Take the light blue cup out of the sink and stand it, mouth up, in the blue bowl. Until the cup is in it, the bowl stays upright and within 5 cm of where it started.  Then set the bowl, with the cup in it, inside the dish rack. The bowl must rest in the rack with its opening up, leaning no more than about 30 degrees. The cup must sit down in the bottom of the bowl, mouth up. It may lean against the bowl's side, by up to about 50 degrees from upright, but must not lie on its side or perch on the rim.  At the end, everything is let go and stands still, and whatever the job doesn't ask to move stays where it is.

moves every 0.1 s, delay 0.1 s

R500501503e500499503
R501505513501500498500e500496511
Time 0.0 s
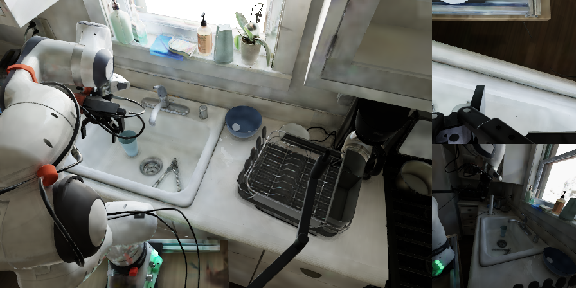C553 R408675383482593469402483505088e431601287

R501511528502500496500e499491525
R501519546503500493500e498486541
R501528563504500489500e496483560
R497536578504500487500e493482577
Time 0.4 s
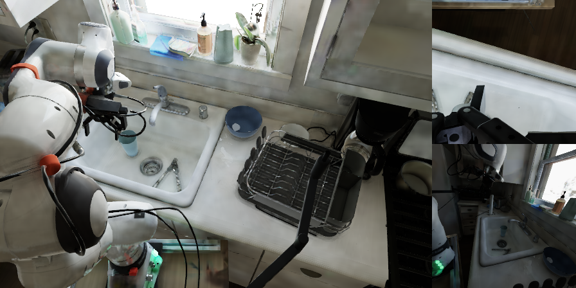C553 R409680392486595473401486505088e431598295

R492545589505499486500e490484592
R486555597506497486500e486490603
R480565601507496486500e481499610
R473574601507495487500e477509614
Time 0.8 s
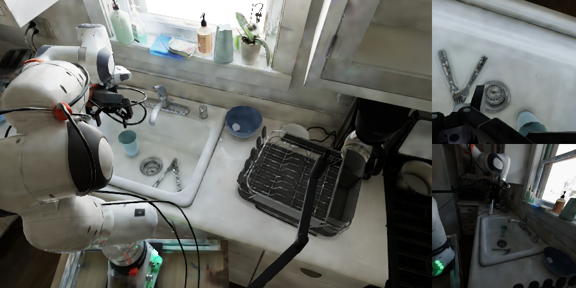C553 R408695418498598482400499502088e429596317

R466582597507494489500e473519613
R459588591508492491500e470530610
R455592582508492493500e469539602
R452593571508491495500e468545592
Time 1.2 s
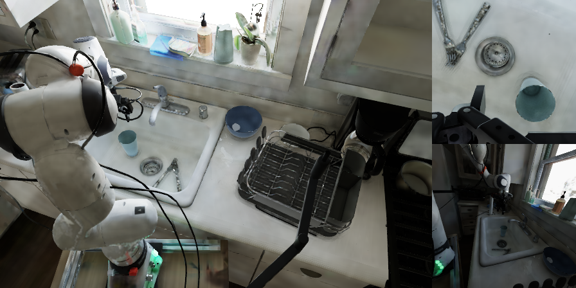C553 R398721443508599491400508494088e423601345

R452589559507492496500e469549580
R455582548506492498500e472549568
R460570538506494499500e476545554
R467555530505495500500e481538541
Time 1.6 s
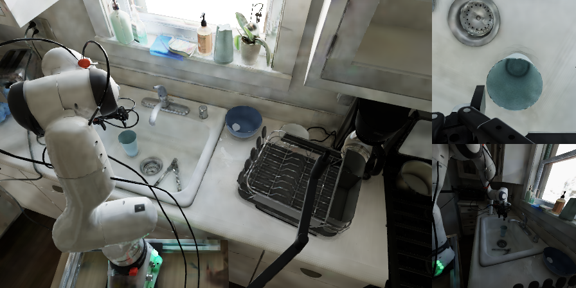C553 R385747456511599498402510486088e416612366

R477536522504497500500e487528527
R487518517503498499500e492517516
R493505513
R496498511
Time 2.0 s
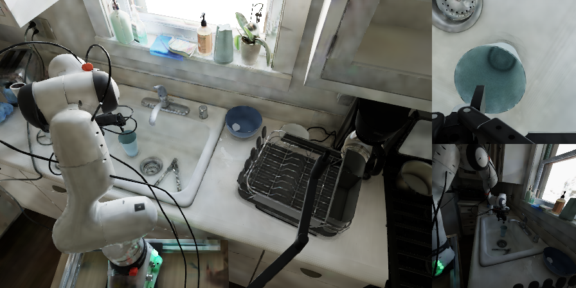C553 R380757459510599500402510483088e412619373

R497496509
R498498507
R498499505
R498500504
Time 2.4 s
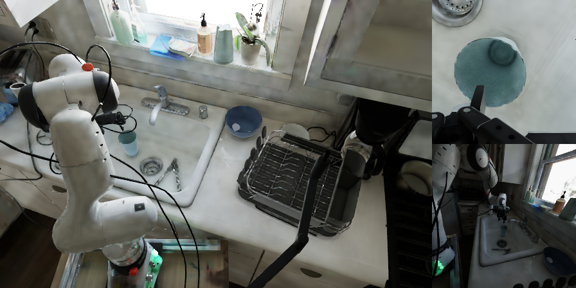C553 R380756461511599502402511483088e412619374

R498500502
hold
hold
hold
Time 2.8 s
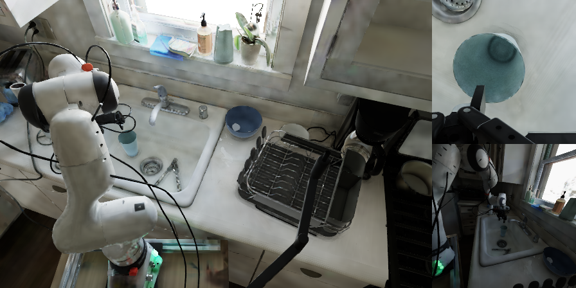C553 R379756461511599502402511483088e412620374

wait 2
R502499499
R502499499
hold
R503510499499501500483
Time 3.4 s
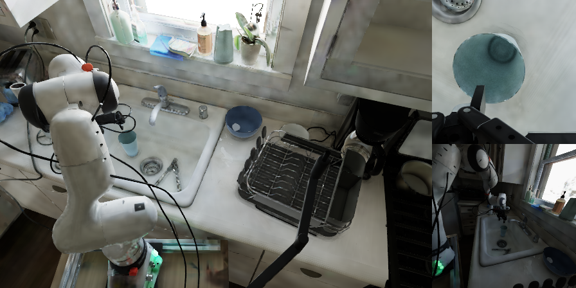C553 R379756461511599502402512483088e412620375

R504520499499501500483
R505529500499501500465
R506532502500500501475
R505530505501500501483
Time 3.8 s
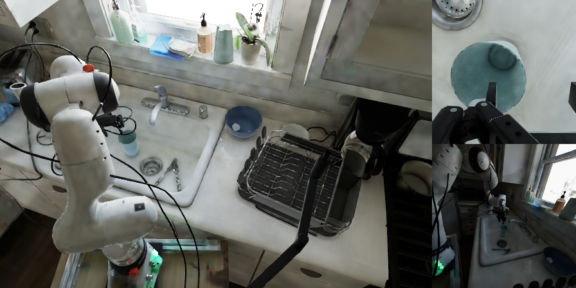C553 R380762459512599499402512483059e411622376

R504525507502500502479
R503520507503500502486
R502516508503500502488
R502513507503500501500
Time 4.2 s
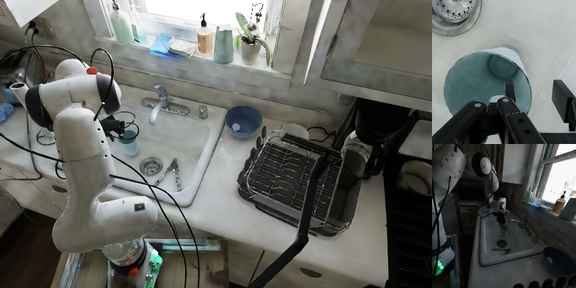C553 R381769459512599499402512483037e411626379

R502510507503500501500
R502510507503500502494
R502510506503500502494
R502510506503500502494
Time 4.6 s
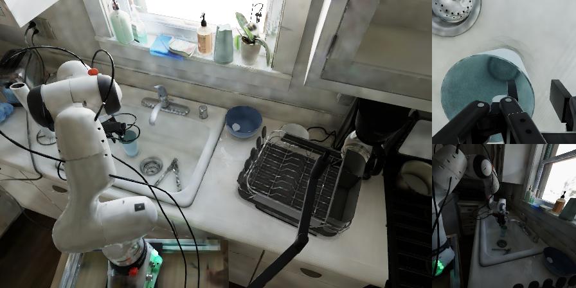C553 R382771459512599499402512483030e411627380

R501508506503500502500
R501506506503500501500
R501504506
R501503507
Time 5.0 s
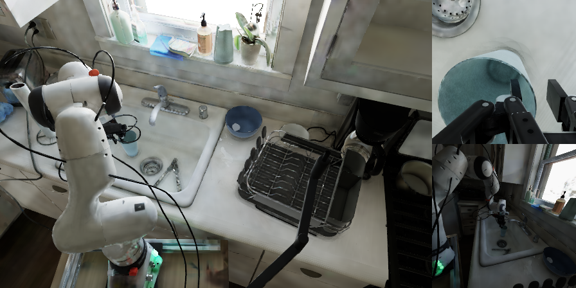C553 R382772459512599499402512483030e410628381

R501503506503500502470
R501503506502500502470
R501503504502500501473
R501502502501500501483
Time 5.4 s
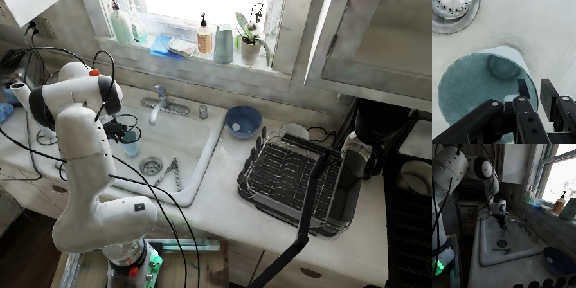C553 R382773461512599500402511484009e410629381

R500501501501500501492
hold
hold
hold
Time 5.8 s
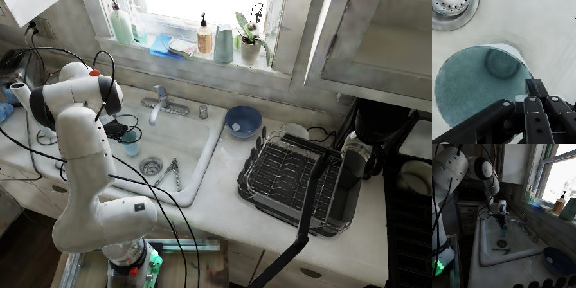C553 R382773461511599501402511484003e410629381

hold
R500500498
R500500498
R500500498
R500500498
R500500498
R500500498
R500500498
R500500498
R500500498
R500500498
R500500498
R497489494
R493478490
R494460480499499500498
R494443472
R507436460498499499498
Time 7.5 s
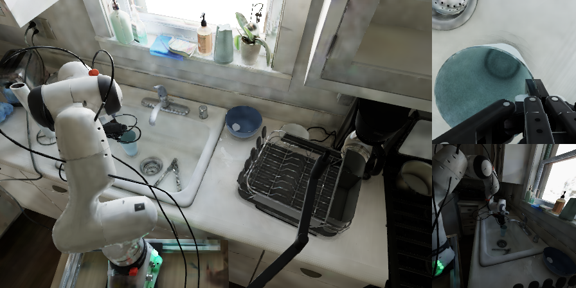C553 R381770460510599502402511483003e411626379

R521435450497500498498
R531444447496500498498
R536453447496500499498
R535462452496499499498
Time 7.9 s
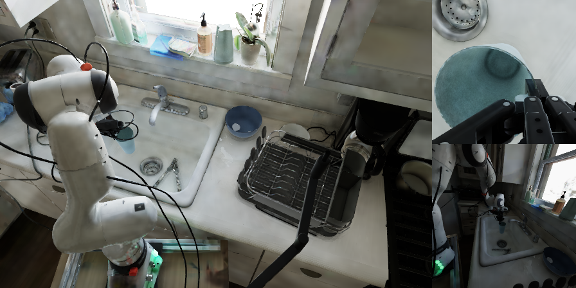C553 R385754450511599503402512483003e415613367

R535466454496499499498
R533467456496499500498
R531468458496499500498
R532467458497498500498
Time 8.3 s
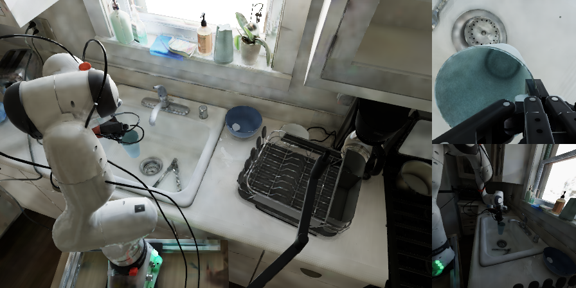C553 R395748440512599501402512483003e419605356

R532466458497498500498
R531466459497498500498
R533465460497498500498
R535465460497498500498
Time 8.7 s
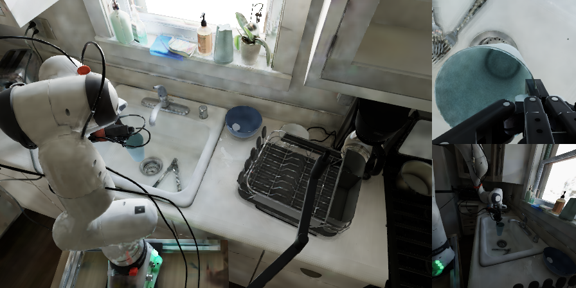C553 R403742430512599501402512482003e423600345

R535466462497498500498
R538466465497498500498
R540466468497498500498
R539467471
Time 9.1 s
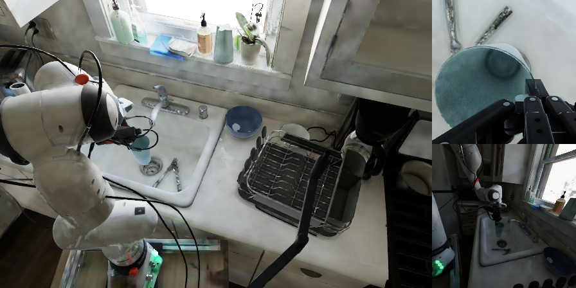C553 R413735422512599500403512481003e427596333

R541468475
R542468478
R542470481
R543471487497498500498
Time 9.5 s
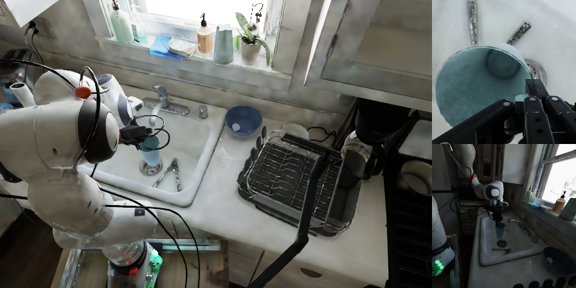C553 R425728418512599500403512481003e430595323

R544472491497498500498
R544474495497497499498
R545475501497497499498
R547475506497497498498
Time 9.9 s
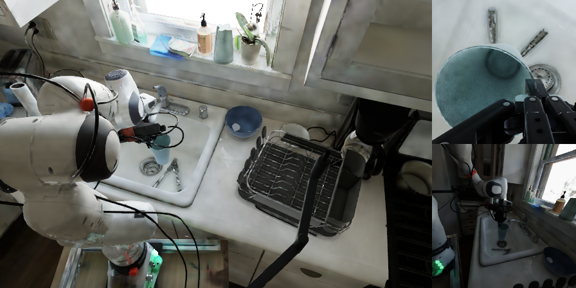C553 R437723417511599499403511480003e432595317

R545476510497497498498
R546476514497497498498
R546478518497497498498
R545480519496497498498
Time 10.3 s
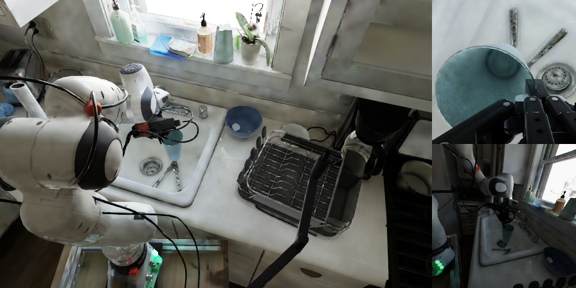C553 R450718420511599500403511480003e433595317

R545482522495497498498
R546484523495497498498
R545485524495498498498
R546485524495498498498
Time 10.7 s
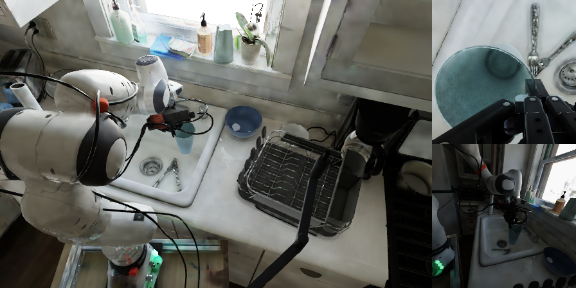C553 R462715425512599500403512479003e435595321

R546484524495498499498
R544484523495497499498
R544484524495497500498
R543484525495498500498
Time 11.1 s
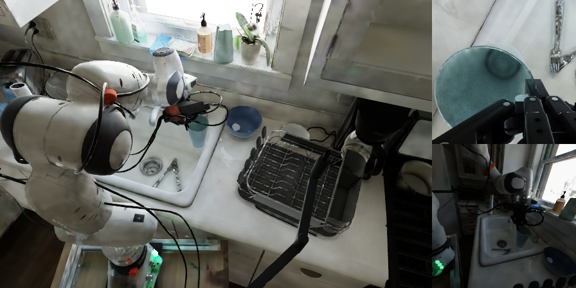C553 R475712431514599500403514478003e436596328

R541484525495498501498
R540484525495498501498
R541484526495498502498
R539485525495498502498
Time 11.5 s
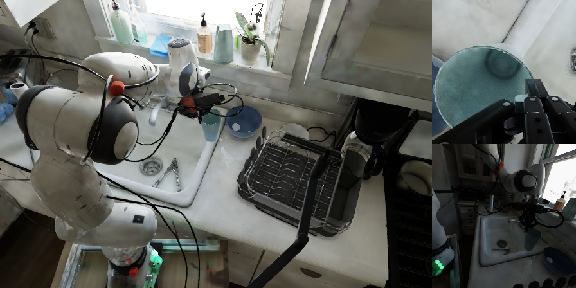C553 R488708437515599499404514477003e438597335

R540485526496498502498
R540485527496498502498
R539485526496498502498
R538488526496498502498
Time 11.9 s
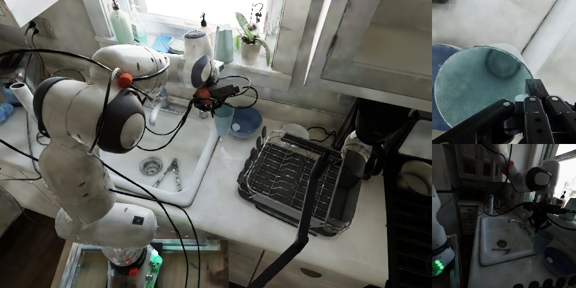C553 R500705443516599498404515476003e440599344

R535492524496499502498
R530494522496499503498
R525496519496499503498
R518495516497498503498
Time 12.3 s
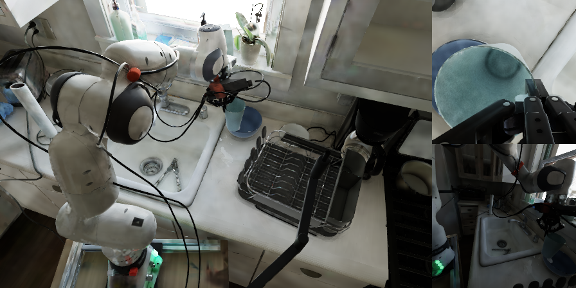C553 R511705448516599497404515476003e443603351

R514495513497498503498
R511495511498498503498
R509495509498499503498
R508495508498499503498
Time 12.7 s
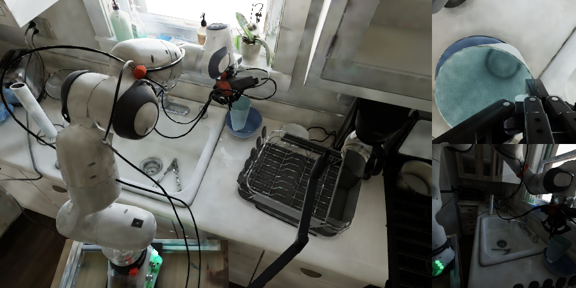C553 R515705451516599496404515476003e444605355

R508496508498499503498
R508496508498499503498
R507496507498499503498
R504495506498498503498
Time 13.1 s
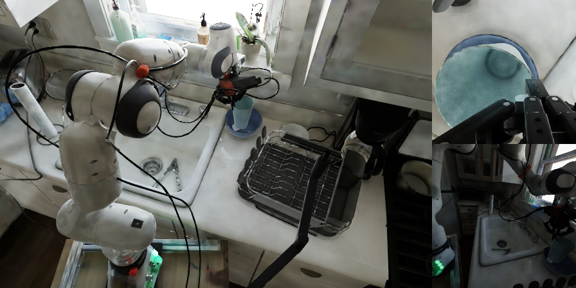C553 R517706452517599496404515476003e445606357

R501494505498498504498
R499493504498498504498
R499493503498499504498
R499493503498499503498
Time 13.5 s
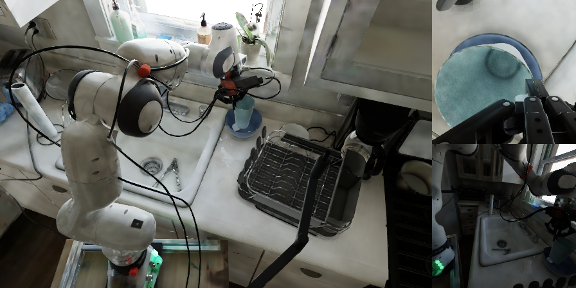C553 R518706452516599496404514475003e446607358

R499494503498499503498
R499497502
hold
hold
